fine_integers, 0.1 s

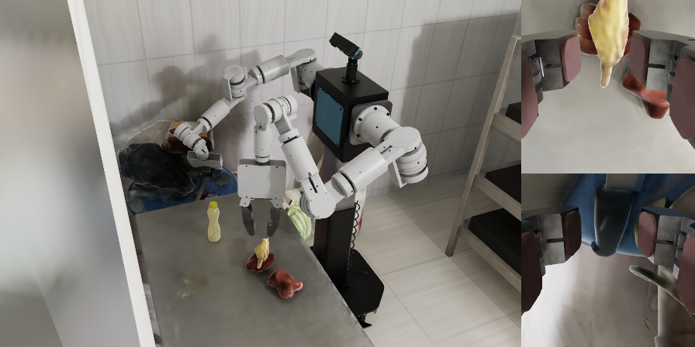R 487 -476 -104, -22 -64 -74, 90 -42 9, 59. L 498 340 160, 3 2 -100, -91 42 -1, 53. Camera 909 1477 1232, -28 -78 -56, -94 34 0
48667,-47570,-10424,21862,13417,-7661,5912,49776,33960,16031,-16741,26187,63,5288

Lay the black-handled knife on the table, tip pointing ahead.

48176,-49159,-11357,21953,13283,-7636,5883,49784,33962,16030,-16723,26202,62,5258
